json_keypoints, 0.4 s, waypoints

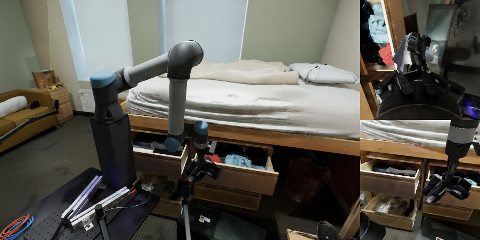R 250 -444 -305, 23 3 -97, -97 -11 -23, 4. Camera -632 -750 413, 80 42 -42, 46 -89 0
{"arm": {"points": [222.2, -446.7, -188.3, 261.8, -442.3, -302.2, 238.2, -445.0, -307.9]}}

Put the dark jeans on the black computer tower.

{"arm": {"points": [179.2, -556.7, -316.5, 219.9, -551.3, -429.7, 200.4, -554.0, -435.0]}}
